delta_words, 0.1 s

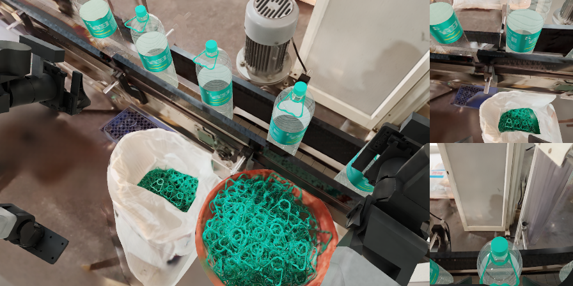R 327 507 216, 55 41 73, 81 -2 -59, 69. L -356 617 443, 32 66 68, 90 2 -44, 73. Camera 847, 0 89 45, 100 0 0

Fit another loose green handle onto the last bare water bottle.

R left 21 up 14 near 30 tipright 1 close 1 L right 0 tipaway 0
